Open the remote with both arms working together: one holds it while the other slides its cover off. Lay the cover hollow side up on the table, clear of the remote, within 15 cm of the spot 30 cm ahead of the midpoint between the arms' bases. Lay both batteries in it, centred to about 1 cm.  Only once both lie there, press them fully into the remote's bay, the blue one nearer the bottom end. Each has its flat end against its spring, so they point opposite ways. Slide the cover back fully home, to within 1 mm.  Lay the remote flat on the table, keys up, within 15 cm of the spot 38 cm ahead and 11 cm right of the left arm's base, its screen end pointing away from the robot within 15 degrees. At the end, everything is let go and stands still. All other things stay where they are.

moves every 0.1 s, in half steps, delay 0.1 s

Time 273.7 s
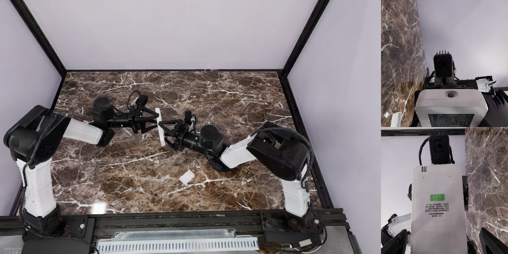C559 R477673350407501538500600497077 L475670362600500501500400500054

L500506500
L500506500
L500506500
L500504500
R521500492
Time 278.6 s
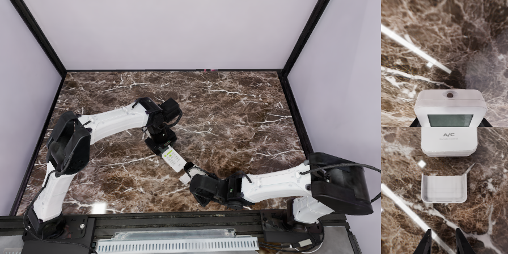C559 R512705310463585538573501568024 L479703344514598486571500571054

R495496505 L493504495
R496496503 L497498496
hold
hold
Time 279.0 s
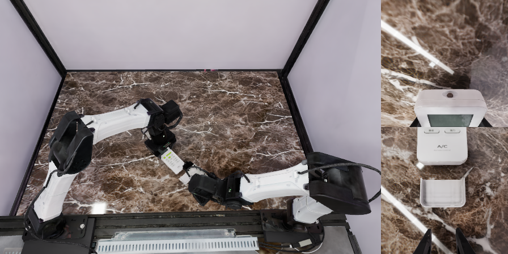C559 R511704311463584540573500568024 L478703343512598484570503571054

R502502498
R502502498
R502504498
R502504500
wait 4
R498504502 L504506499
R495506505 L506514499502502502490
R491508506 L510518498
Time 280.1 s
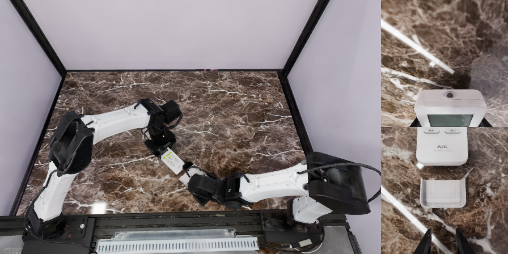C559 R511705311463584540573499568024 L478703343512598484570503571054

R489506508 L509522496
R486502511499502504500 L507518496
R482500514 L506510501
R480502514 L505506503
